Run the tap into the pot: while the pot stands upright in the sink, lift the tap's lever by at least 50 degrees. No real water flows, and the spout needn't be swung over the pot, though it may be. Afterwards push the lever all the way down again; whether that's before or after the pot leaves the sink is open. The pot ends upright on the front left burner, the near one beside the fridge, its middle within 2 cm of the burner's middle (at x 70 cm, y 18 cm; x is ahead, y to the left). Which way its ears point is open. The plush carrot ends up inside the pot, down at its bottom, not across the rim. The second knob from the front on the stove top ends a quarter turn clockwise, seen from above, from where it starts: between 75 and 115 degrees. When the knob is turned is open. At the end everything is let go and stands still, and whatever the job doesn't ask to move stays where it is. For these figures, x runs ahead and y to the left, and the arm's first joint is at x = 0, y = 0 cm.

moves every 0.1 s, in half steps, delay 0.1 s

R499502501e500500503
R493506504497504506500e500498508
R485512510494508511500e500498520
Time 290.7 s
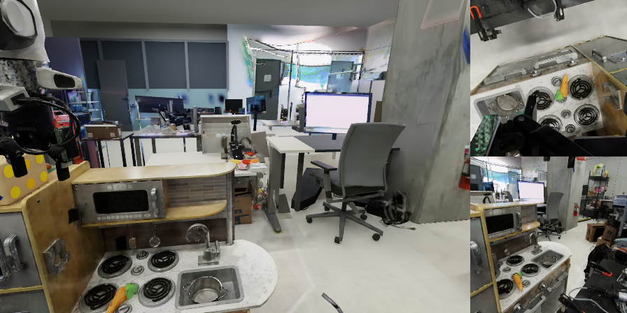C516 R405543358496600501401496511084e437471241

R473520519492514520500e499496533
R465528530486520528500e498494548
R458534540485526536500e498494565
R454538553481532540500e498496579
R451538567478538546500e497498592
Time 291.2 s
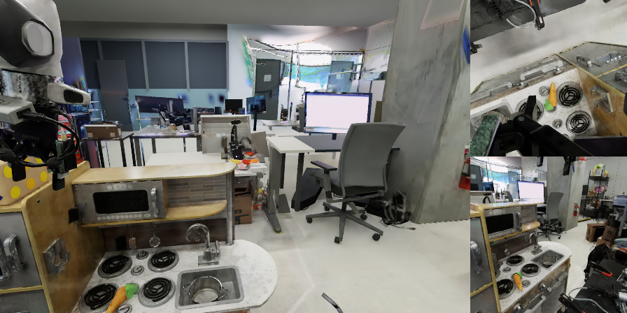C516 R400548360482598496403484520084e437471246

R451536581475544548500e498500605
R453538597474550553500e500506615
R459540611471556555500e501512622
R466542623470560557500e503518629
R479546636467566557500e504526633
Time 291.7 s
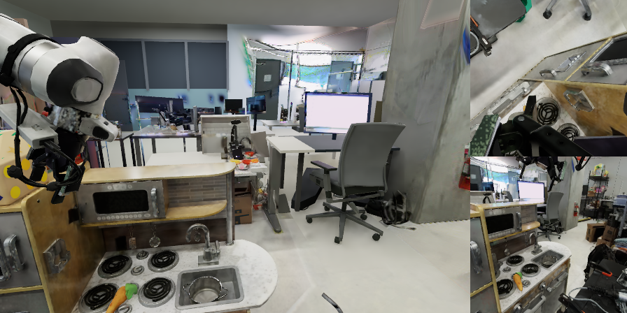C516 R391558374446584492427458554084e437472264

R495552649465570556500e507534636
R513560658465574556500e509542637
R533570667465578553500e513552636
R554580671465580553500e517560634
R574592670465582550500e518568630
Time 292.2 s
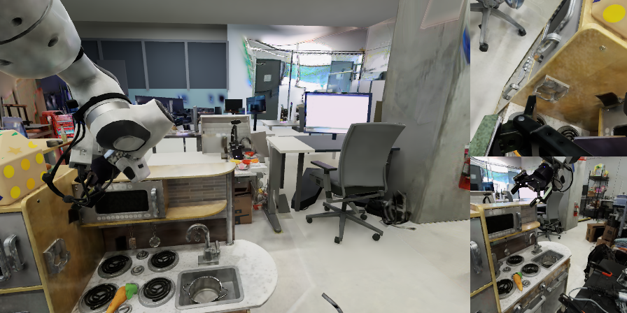C516 R394571400420560510477455586084e439478286

R595604666465584550500e520576626
R616616658465586547500e523582620
R633626647467586543500e524588613
R647636633467584540500e525592606
R657640617469582537500e525596597
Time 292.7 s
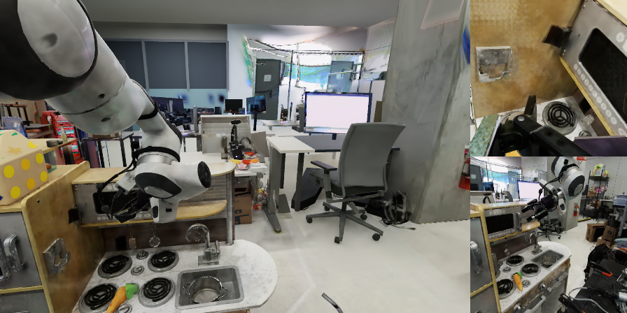C516 R413591423419543541532473591084e442489304

R664644599472580534500e525598589
R668646580475578531500e525598580
R666644562475574529500e525596569
R663640545478570526500e523594562
R655630531480564523500e523588553
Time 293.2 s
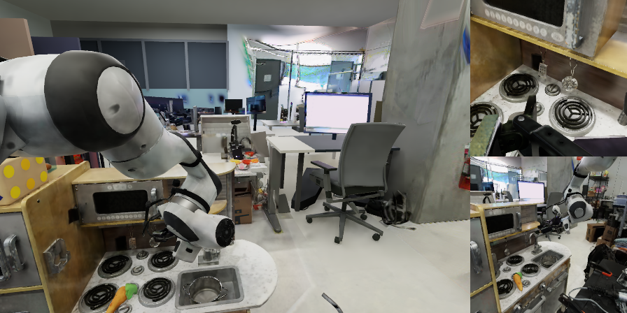C516 R443619435441539570576498565084e447505318

R643620520483558520500e520582545
R627606513486552517500e519576538
R612590509489546514500e516566530
R593574507492538511500e513556524
R574554508493530510500e510544518
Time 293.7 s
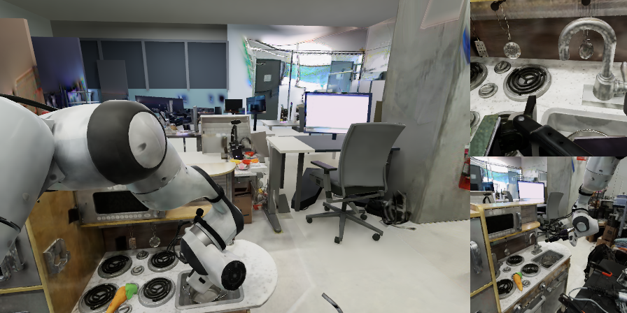C516 R469643434465542584593512533084e450518325

R552534509496520507500e507532513
R533516512497514506500e504520507
R521504515499508504500
R514496517500506503500
R513496515500506503500
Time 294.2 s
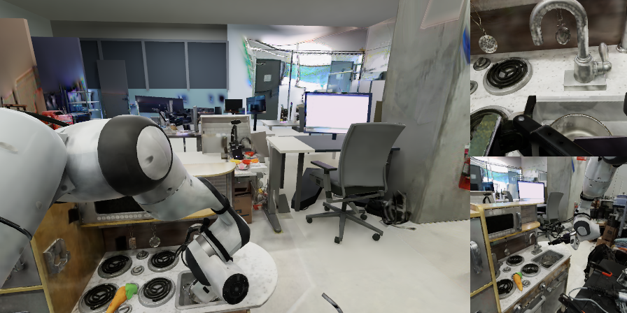C516 R474647434470543585595515527084e451522327

R511496514500506503500
R511498511500506503500
R510498510
R506500506
R504502504
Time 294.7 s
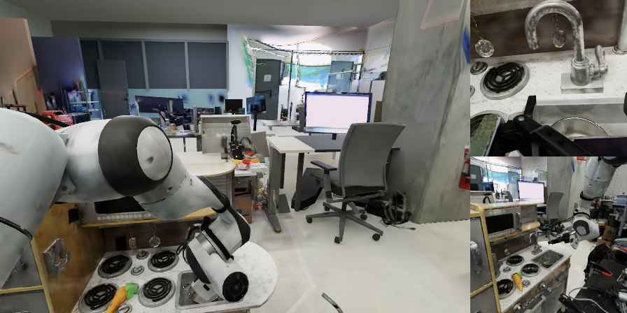C516 R475647435471543586596516524084e451522327

hold
hold
hold
hold
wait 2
R493508521500500500486
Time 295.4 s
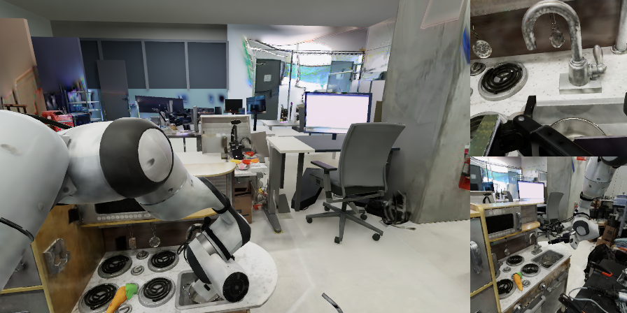C516 R476647435471543586596516524084e451523328

R489518545500500500486
R485528567500498500489
R480538578
R481544582
R480548584
